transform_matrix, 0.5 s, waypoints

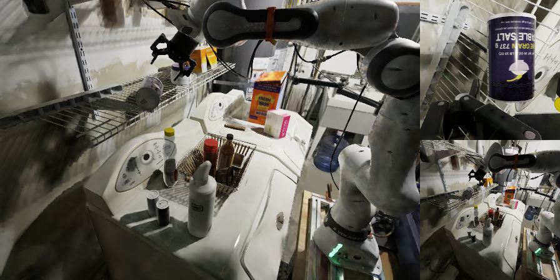R 719 38 435, 62 8 -78, -68 -43 -59, 85. Camera 266 655 624, 33 -79 -52, -91 -42 6
matrix: 0.383 -0.683 0.623 0.719 -0.898 -0.433 0.077 0.038 0.217 -0.589 -0.779 0.435; gripper: 0.085

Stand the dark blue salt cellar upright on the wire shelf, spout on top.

matrix: 0.377 -0.685 0.623 0.780 -0.901 -0.427 0.076 0.045 0.214 -0.590 -0.779 0.357
